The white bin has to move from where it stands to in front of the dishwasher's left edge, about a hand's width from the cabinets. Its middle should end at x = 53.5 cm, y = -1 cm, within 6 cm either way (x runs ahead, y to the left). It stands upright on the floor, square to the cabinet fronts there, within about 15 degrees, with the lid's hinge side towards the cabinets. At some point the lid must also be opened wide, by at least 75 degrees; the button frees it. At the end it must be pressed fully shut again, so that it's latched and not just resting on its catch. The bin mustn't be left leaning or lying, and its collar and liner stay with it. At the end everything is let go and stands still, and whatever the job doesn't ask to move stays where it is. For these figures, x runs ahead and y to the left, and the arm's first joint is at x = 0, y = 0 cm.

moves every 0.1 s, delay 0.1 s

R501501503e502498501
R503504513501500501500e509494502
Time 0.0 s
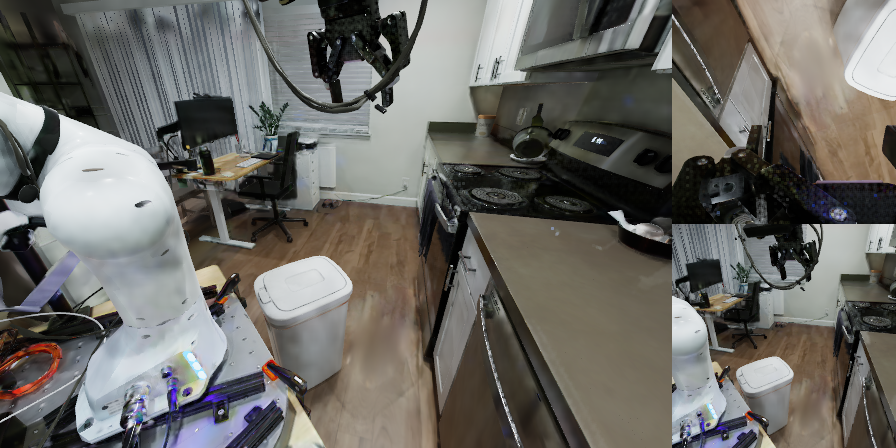C528 R512512359520596520421504561087e394468291

R506510528501500503500e519487506
R509517549502500504500e532479510
R511525570503501506500e546471518
R510534588503501508500e557465528
R507544601502502510500e566463540
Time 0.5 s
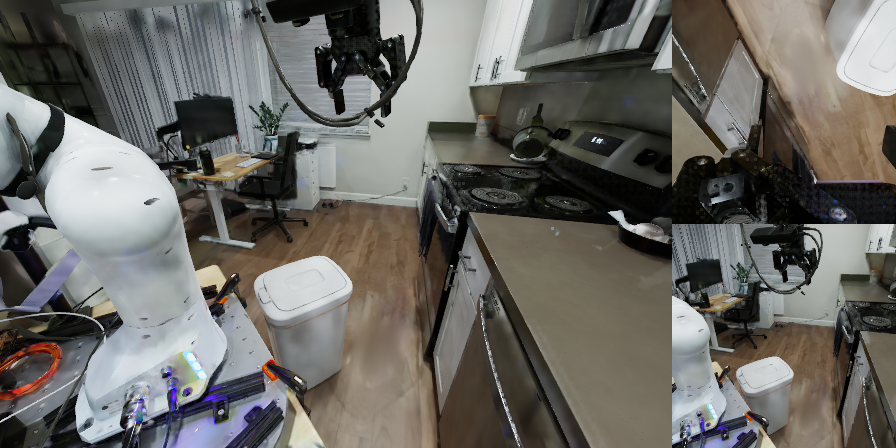C528 R513518372516596521421500561087e401464294

R501555612501503511500e573463553
R492565620500504512500e576466567
R494547588500504509500e556477555
R486555590499505509500e554483565
R475565595499506509500e551490575
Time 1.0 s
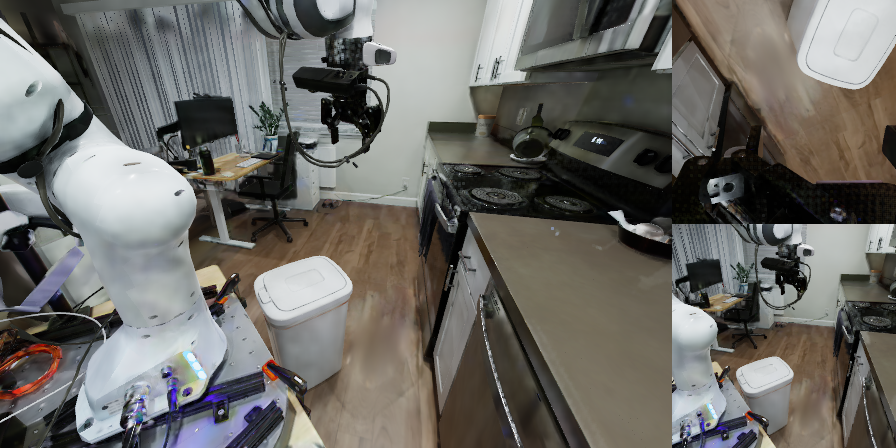C528 R508541411504598522424489563087e425453312

R457584606498508510500e551497591
R466567581497506507500e538500574
R457580579496507507500e533508586
R448591575495508506500e526517593
R431607573494510506500e518527603
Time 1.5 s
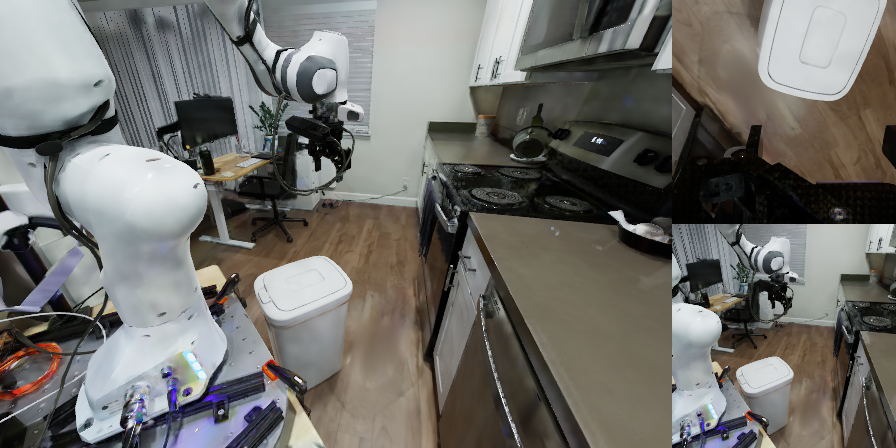C528 R491570440496598518430485569087e437453339

R447584554495508504500e512524580
R442591545495508503500e502533584
R441596535494510501500e492540583
R433606525494511500500e483549584
R428613515493511498500e474557584
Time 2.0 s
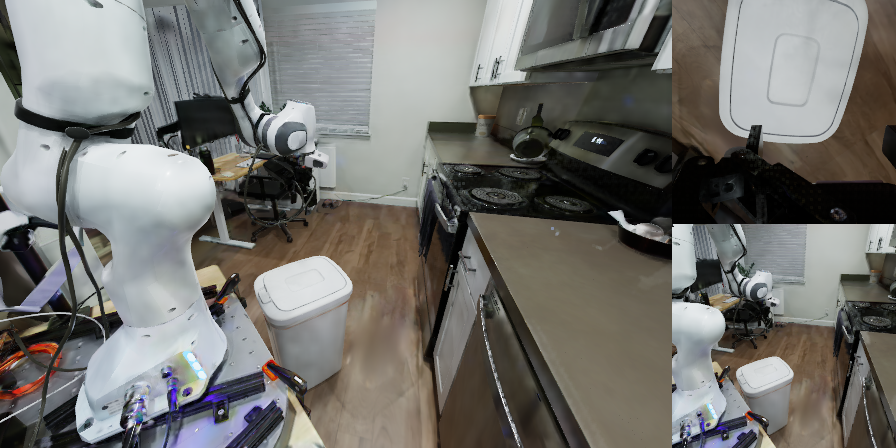C528 R466603453492599510436487576087e439462365

R431611504493510497500e468562577
R440602496494509496500e466562565
R453587491496509495500e467557552
R465570490497508495500e471549539
R476552492498506496500e477539527
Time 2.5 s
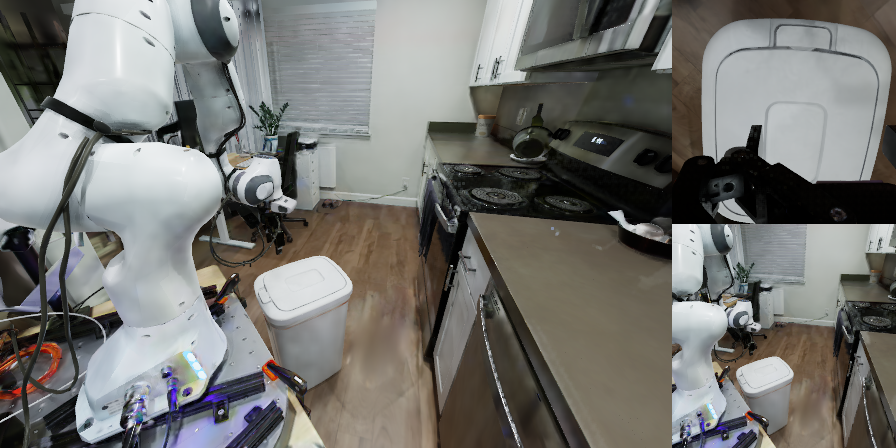C528 R440644448498600500445499583087e428481390

R485533498500505498500e484527517
R493516504501504499500e492515509
R498505508502503500500
R500499509
R500498508
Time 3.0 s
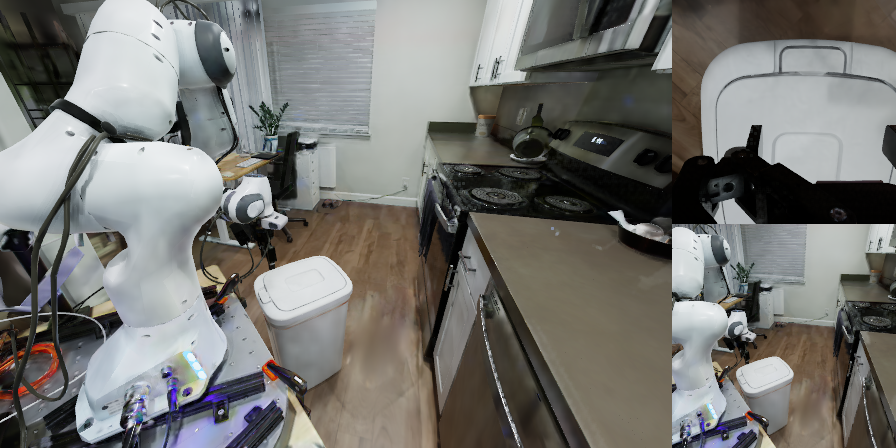C528 R436653446500600499447501585087e423490396

R500498507
R500498506
R500499505
R499499503
hold
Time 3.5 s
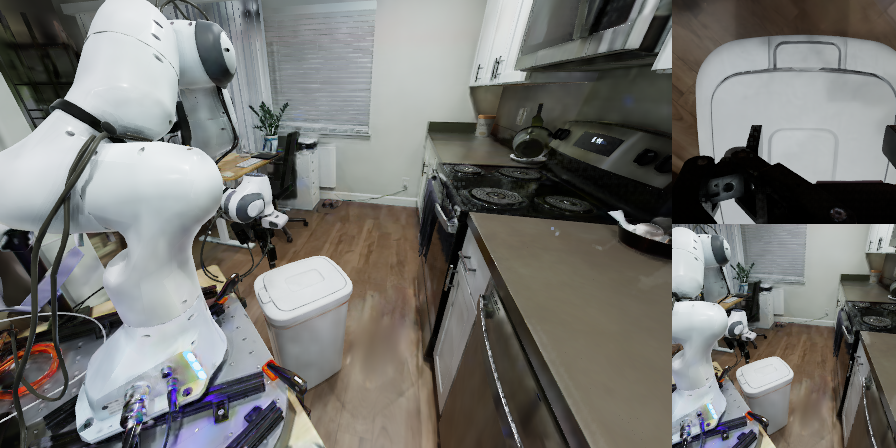C528 R436652448500600500448500586087e423490396

hold
hold
hold
hold
hold
R493512496499500501460
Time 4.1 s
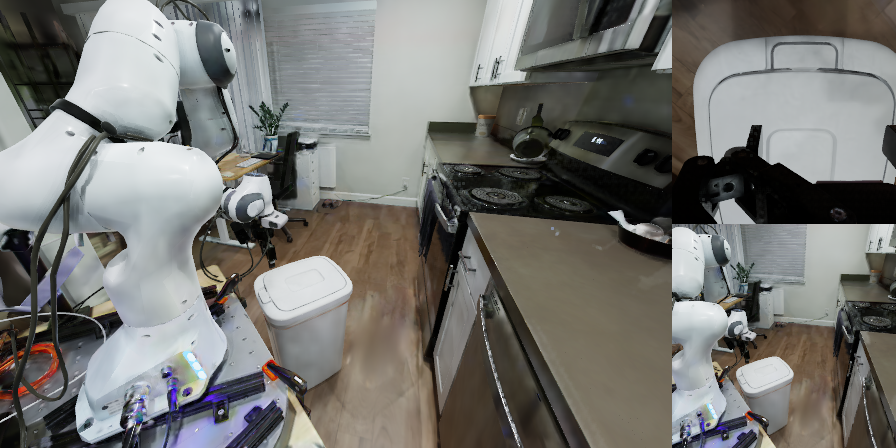C528 R436652448500600500449500586087e423491396

R485525492498500502460
R480536489498500503460
R480545490498500503460
R482550491498500503460
R484551494498500503460
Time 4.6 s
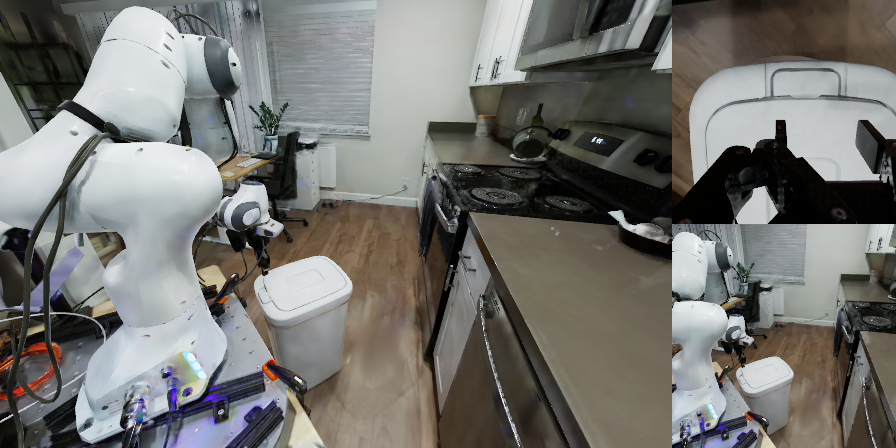C528 R429662443496600498449500586045e425497400

R489553497498499504460
R492554499498499504464
R495554501498499504474
R498549503499499502483
R500544504500498501493
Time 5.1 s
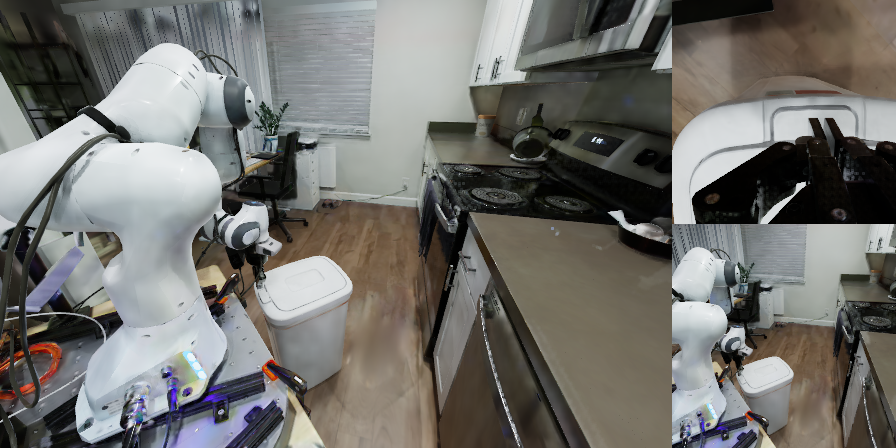C528 R425680441491599494450501587000e427511405

R500535504
R500528504
R500521503
R501517503
R501513502
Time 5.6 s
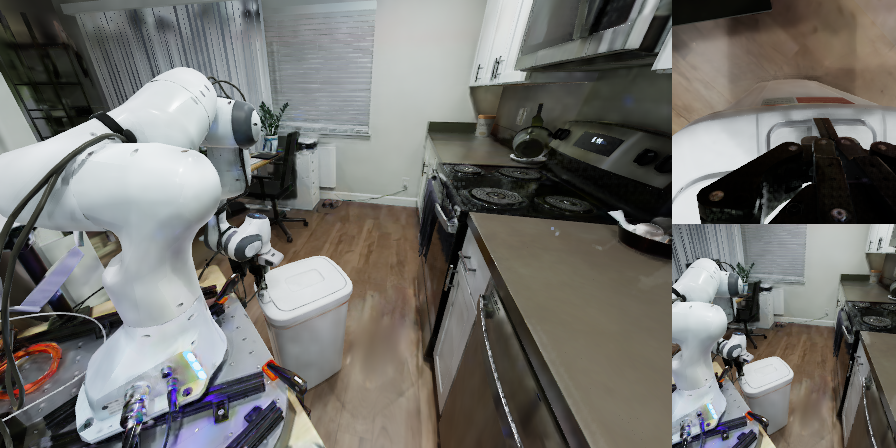C528 R425689442491599494451501587000e428521407

R501511502
R502505502
R502500501
R503489501
R503478501
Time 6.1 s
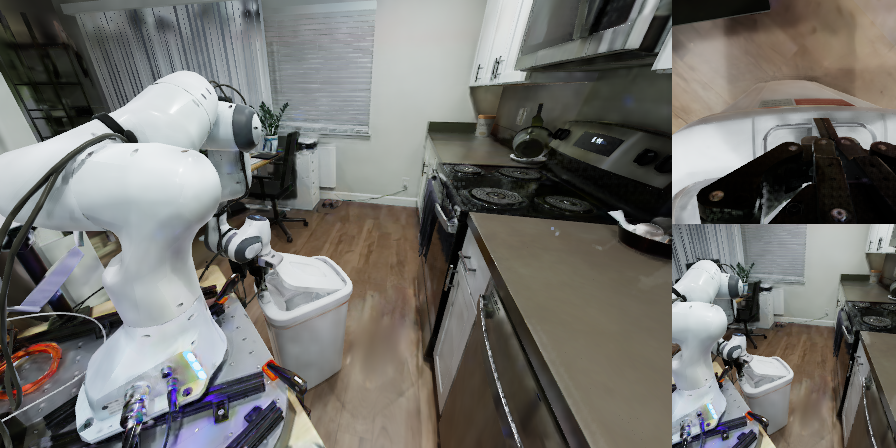C528 R424690442491599495451500587000e428522407

R503459500
R503443497
R503429492499497500500
R503421488498498500500
R502437484496498500500
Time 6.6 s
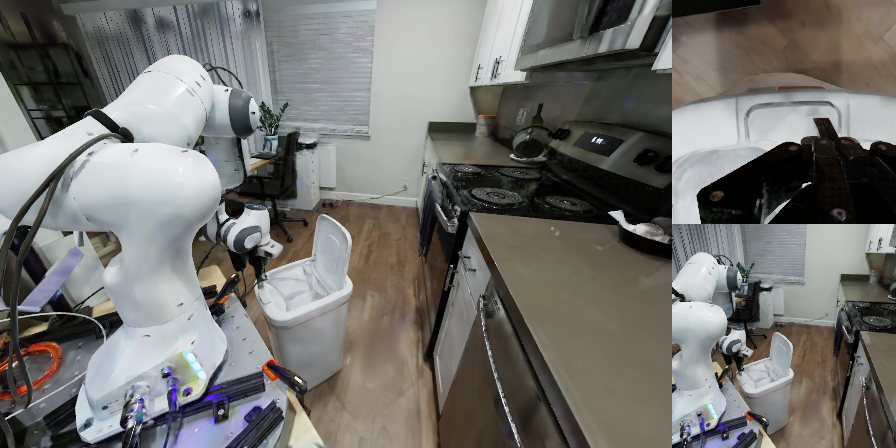C528 R424676447491600499450497587000e428512405

R502456481495498500500
R502475481495498499500
R503488481496499499500
R502494483496499499500
R502495486497499499500
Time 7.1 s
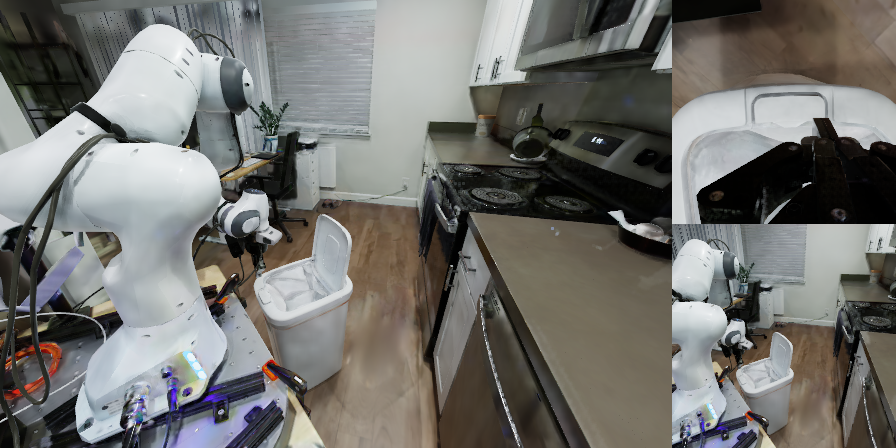C528 R425667445490599497450498586000e428500402

R501493491497499499500
R500493495
R499494499
R499496500
hold
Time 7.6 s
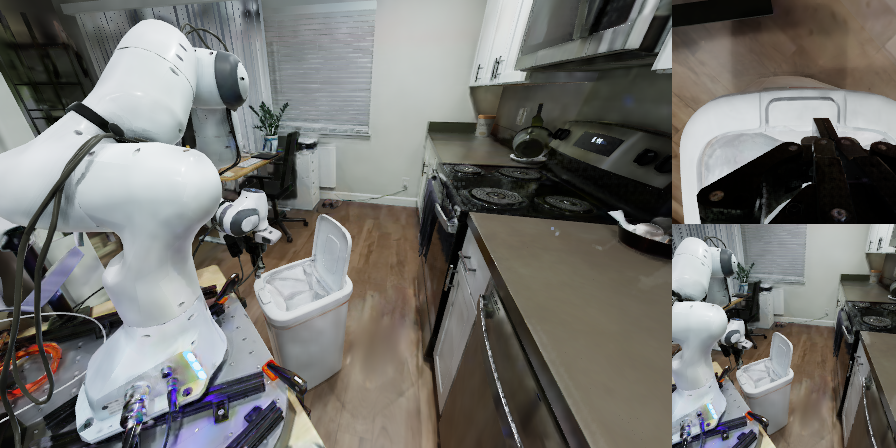C528 R425665442491599494448500586000e426499401

hold
R501503500
R501503501
R500503501
R500502501
R500502501
R500502501
R500502501
R500502501
R514505495501500499540
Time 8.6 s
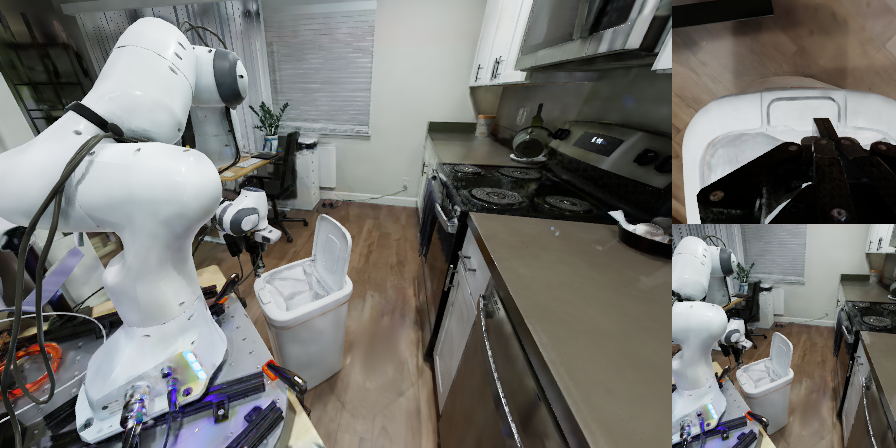C528 R425664442491599494449501586000e427498401

R527508489502500498540
R539511484503500497540
R546513480504499496540
R546513479504498496540
R540512480504497496540
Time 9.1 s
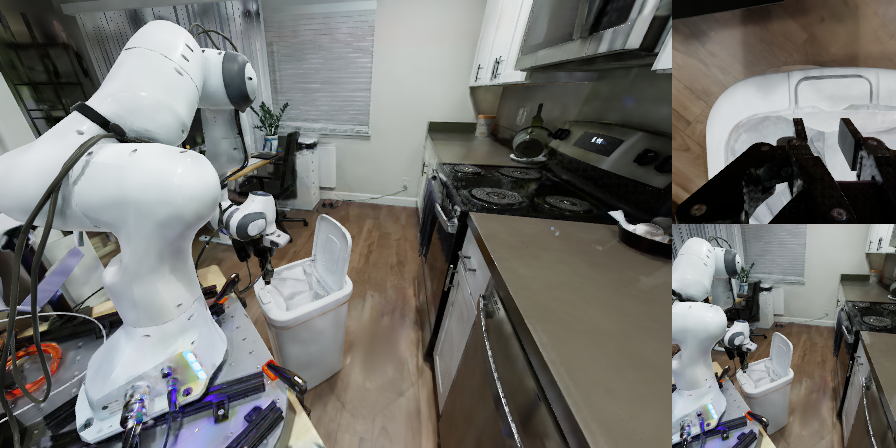C528 R438667436495600495451502587039e433500401

R527509487504497497540
R521508490504496498539
R517507493504496498530
R516506493503496498521
R515505494503496498512
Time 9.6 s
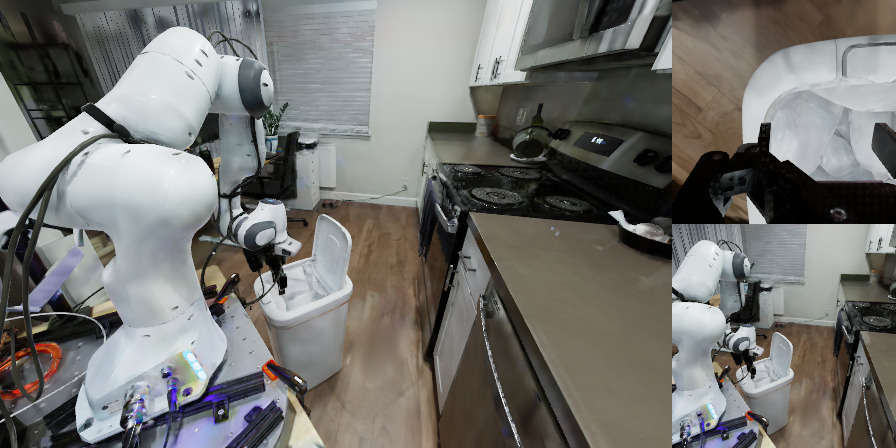C528 R448670431497600497452502588084e440502402

R512505495503496498500
R510504496503496498500
R508504497503496498500
R507503498503496499500
R507503498503496499500
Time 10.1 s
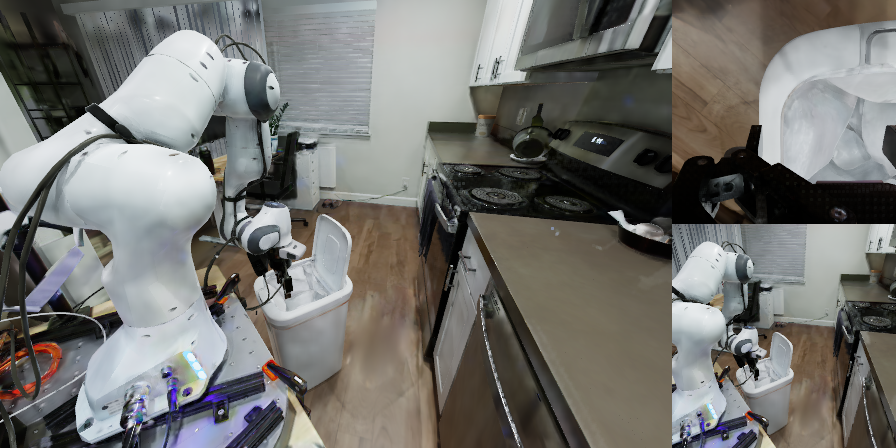C528 R452671428499600497452502588087e443503402

R508503498503496499500
R505502499503496499500
R502502500503496499500
R500501502503496499500
R498501502503496499500
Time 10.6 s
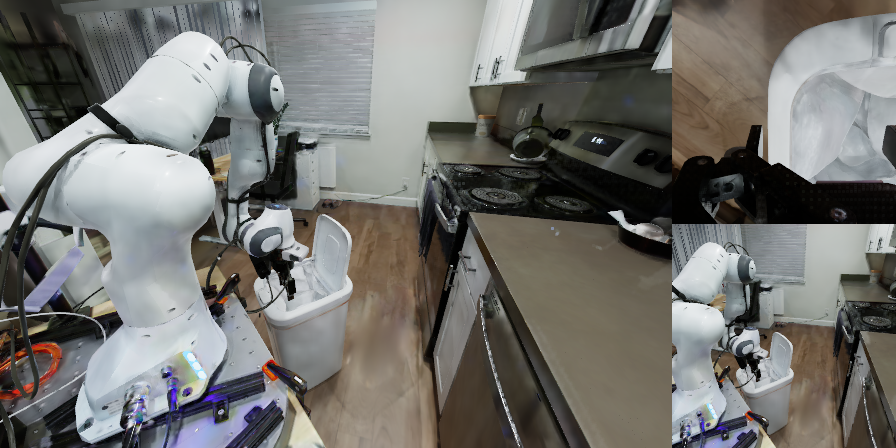C528 R455672427500600498451502587087e446504402

R498501503502496500500
R499501502502496500500
R500501501502497500500
hold
hold
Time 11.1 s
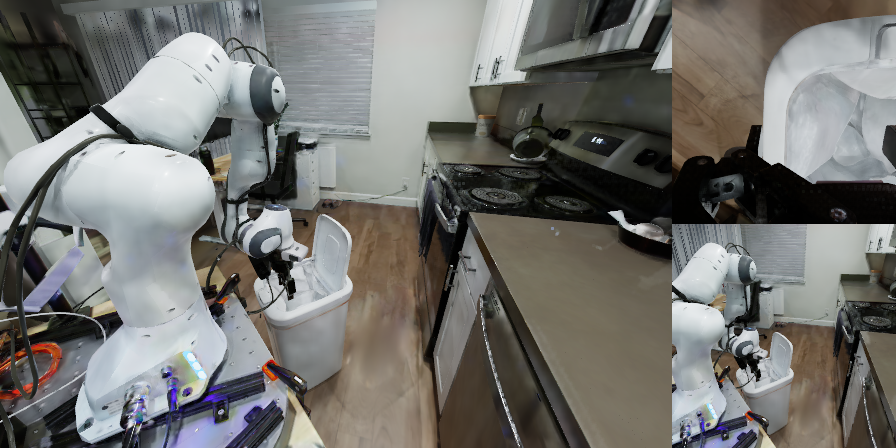C528 R455672428500600500449500586087e446505402

hold
hold
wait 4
R515502502
R529504504
R541506505
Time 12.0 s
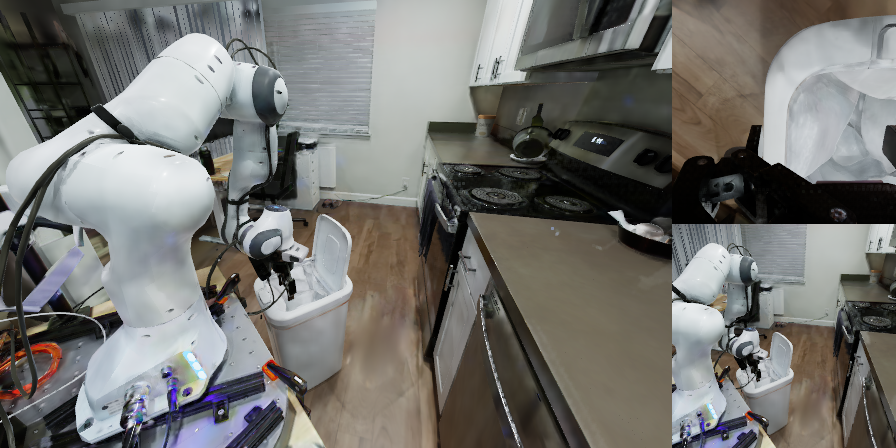C528 R455672428500600500448500586087e448505401

R547514507
R547523508
R542528509
R533538510
R525545510
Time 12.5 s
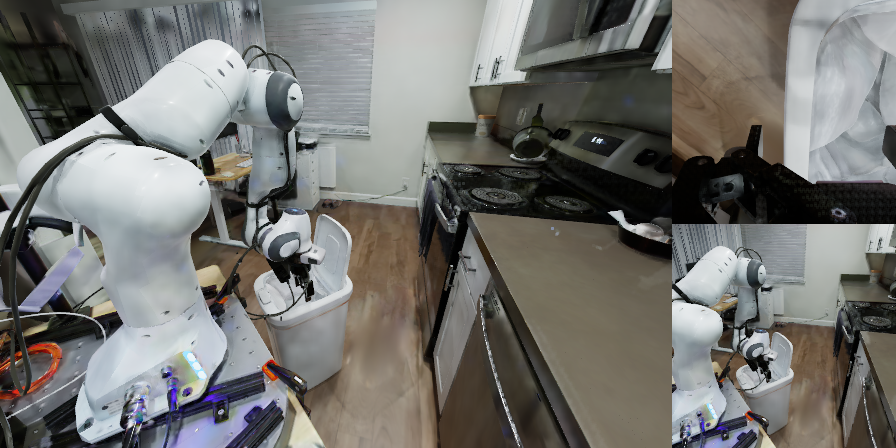C528 R472677429501600502449499586087e457511400

R519547510
R513539508
R509536507
R506531506
R505528505
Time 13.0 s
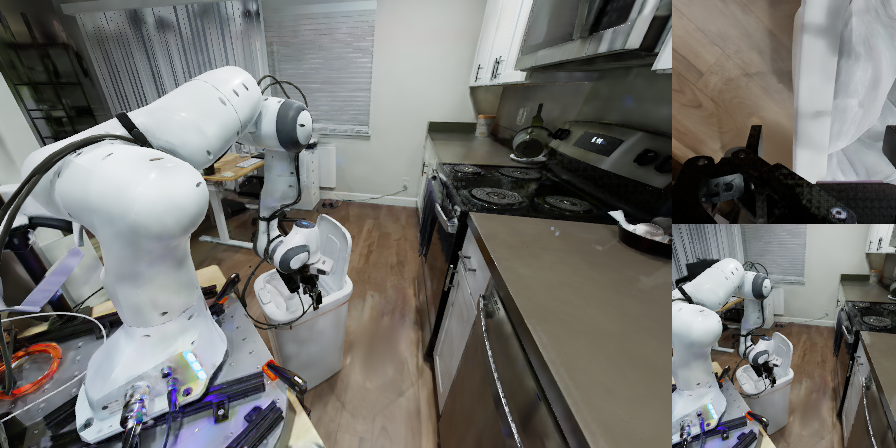C528 R476689431501600501449499586087e461522401

R505525504
R505522503
R505519503
R505517503
R505516503
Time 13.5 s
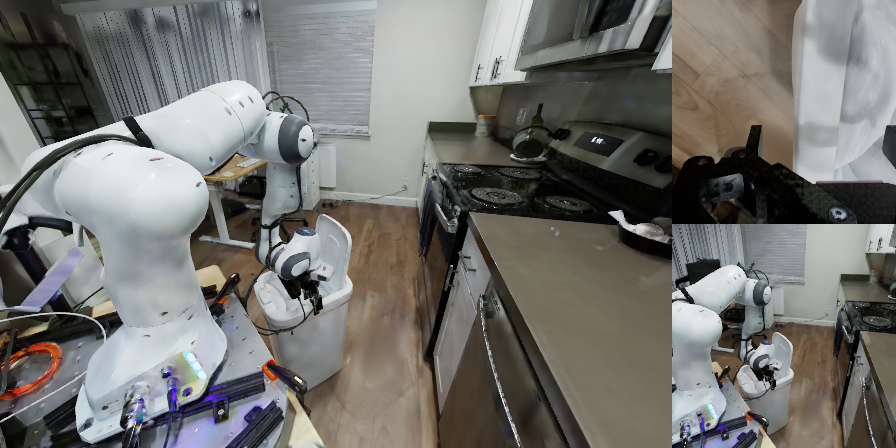C528 R477695432501600501449499586087e461528402

R505516502
R505515502
R505512501
R504509501
R504506501
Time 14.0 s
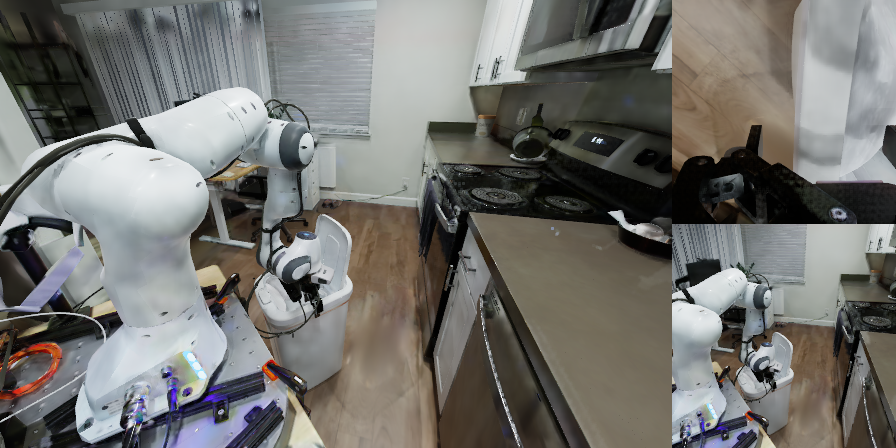C528 R477699432501600502449499586087e461532402

R504505501
R504504501
R503505500
R503504500
R502503500
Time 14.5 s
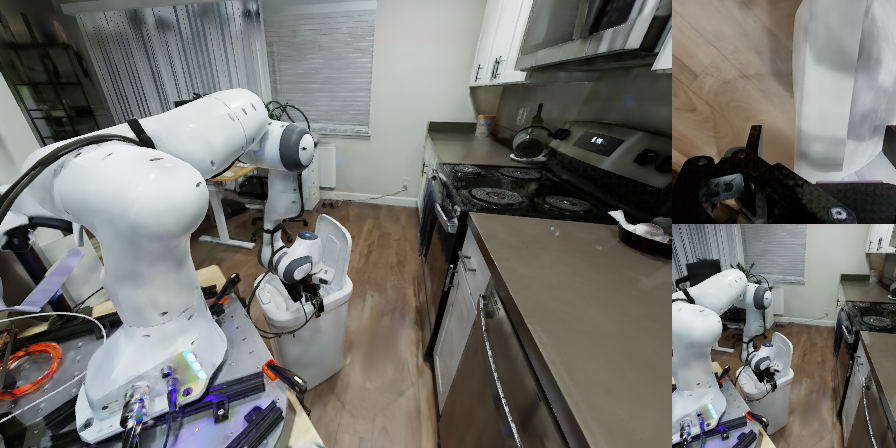C528 R478699432500600501449499586087e461532402

R500502500
hold
hold
hold
hold
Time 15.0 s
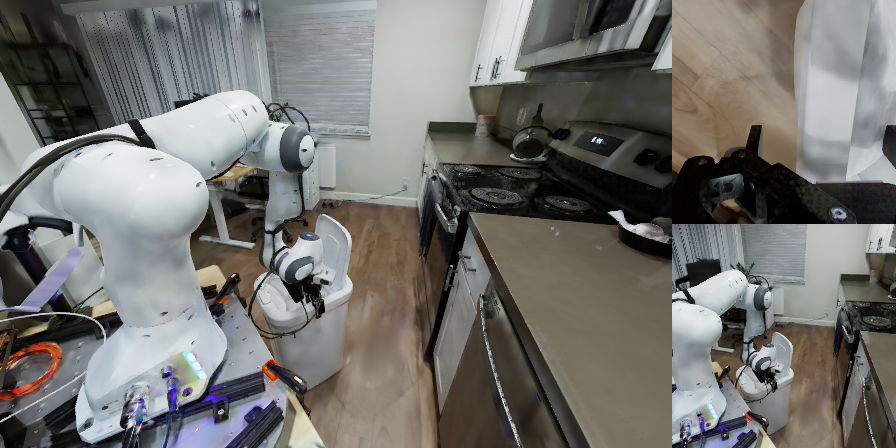C528 R478700432500600500449500586087e461533402

hold
R499499500500500499460
R500499500500500499460
R500499500500500500460
R501499500500501500460
R501499499500501500460
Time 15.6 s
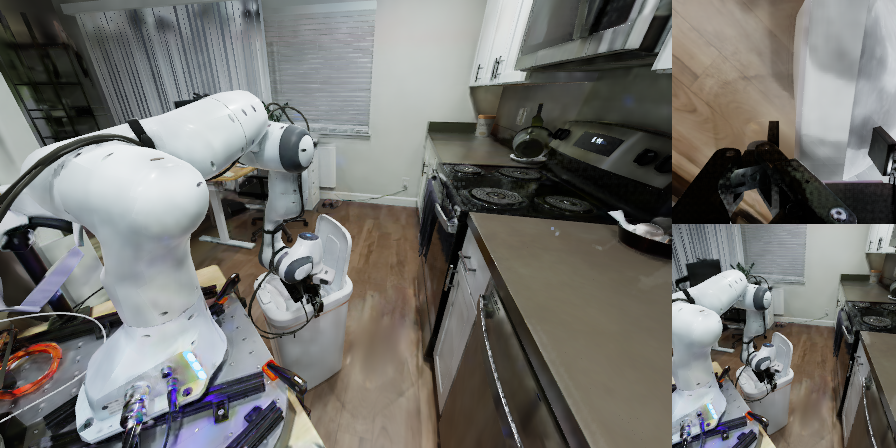C528 R478700432500600500448500585059e461533402

R501499499500501500460
R501499500500501500460
R500499500500501500464
R497499502500501500472
R497499503500501500473
